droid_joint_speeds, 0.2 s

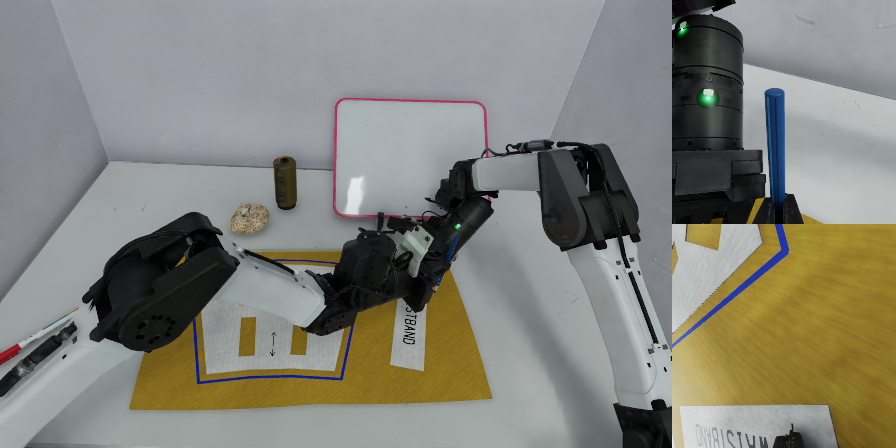R joints 14 145 111 -74 -47 -45, 372 -184 15, -39 66 -65, 60 -36 -72, 0. L joints -62 149 101 39 0 0, 326 -212 93, 45 -88 -15, -89 -46 0, 6. Camera -178 16 620, 76 -6 -65, -5 -100 4

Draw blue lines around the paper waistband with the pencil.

[0.00, 0.00, -0.01, 0.01, 0.00, 0.01, 1.00, 0.00, 0.01, 0.02, -0.01, 0.00, 0.00, 1.00]
